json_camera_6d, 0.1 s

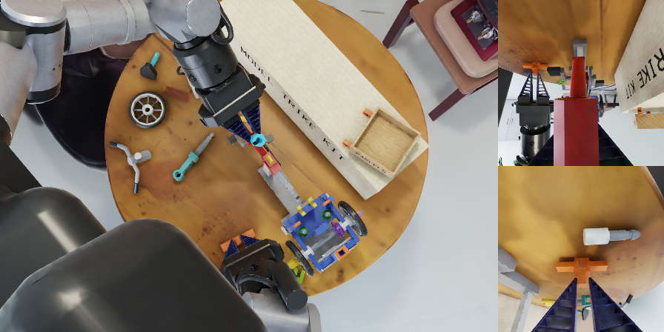R -21 149 1266, -21 -27 94, -89 45 -7, 18. L 9 -52 1168, 40 65 65, 80 -59 9, 13. Camera 1312, 0 -16 -99
{"right": {"position": [-0.021, 0.149, 1.266], "rotation": [0.406, 0.851, 0.334, -0.890, 0.451, -0.067], "gripper": 0.018}, "left": {"position": [0.009, -0.052, 1.168], "rotation": [-0.444, -0.484, 0.754, 0.802, -0.589, 0.094], "gripper": 0.013}}

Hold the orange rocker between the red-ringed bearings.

{"right": {"position": [-0.021, 0.149, 1.269], "rotation": [0.400, 0.854, 0.334, -0.893, 0.444, -0.067], "gripper": 0.000}, "left": {"position": [0.009, -0.052, 1.168], "rotation": [-0.445, -0.483, 0.754, 0.802, -0.591, 0.094], "gripper": 0.000}}
